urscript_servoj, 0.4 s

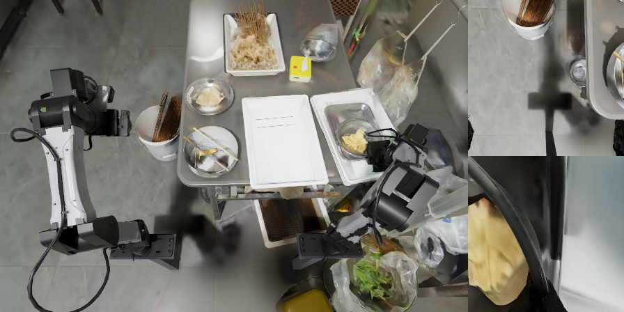R joints -39 89 55 -36 -21 47, 297 -472 73, 47 7 -88, -87 -10 -47, 6. L joints 11 76 99 -85 7 10, 272 348 307, 47 -2 -88, -1 -100 2, 94. Camera -164 10 952, 47 0 -88, 0 -100 0
servoj([-0.6777, 1.5566, 0.9675, -0.6287, -0.3620, 0.8288]) # right
rq_move(239) # right
servoj([0.1988, 1.3343, 1.7313, -1.4787, 0.1171, 0.1684]) # left
rq_move(0) # left

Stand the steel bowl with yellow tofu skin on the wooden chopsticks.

servoj([-0.6805, 1.5156, 1.0103, -0.6899, -0.3718, 0.8276]) # right
rq_move(255) # right
